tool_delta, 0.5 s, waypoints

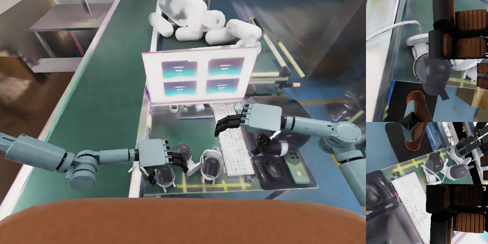R 204 533 327, 2 99 -17, 68 -14 -72, 123, tips -78 -50 122, -114 -187 106, -91 -203 100, -14 -81 60, 5 -91 52. L -82 665 267, -15 98 -13, 80 20 56, 114, tips -78 58 117, -105 186 106, -79 197 103, -12 83 61, 8 91 52. Base. Camera 803, -1 79 62, 100 1 0

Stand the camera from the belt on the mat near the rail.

R500500500500500500499t500499500i500500500m500500500r500500500l500500500 L516460426500499500507t500499500i498504498m498504498r500500500l500500500 B500500499
